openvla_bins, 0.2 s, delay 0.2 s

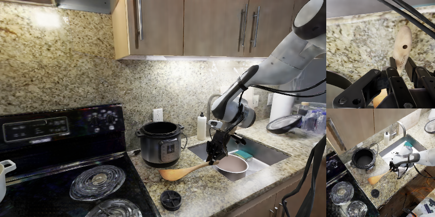R 238 269 804, -40 91 12, 30 25 -92, 21. Camera 675, -2 -97 -24

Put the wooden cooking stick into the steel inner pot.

141 121 131 131 133 124 0
